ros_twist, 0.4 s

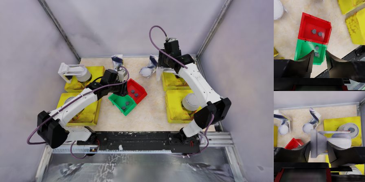R 423 -181 276, 78 2 -62, -3 -100 -7, 55. L 280 83 165, 49 -47 -73, -48 -85 23, 40. Camera -111 -23 857, 49 3 -87, 0 -100 -3

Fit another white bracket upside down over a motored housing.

right_twist: {linear: {x: 0.002, y: 0.003, z: -0.006}, angular: {x: 0.02, y: -0.03, z: 0.01}}
right_gripper: {position: 0.015}
left_twist: {linear: {x: -0.026, y: -0.033, z: -0.100}, angular: {x: 0.22, y: -0.06, z: -0.33}}
left_gripper: {position: 0.040}
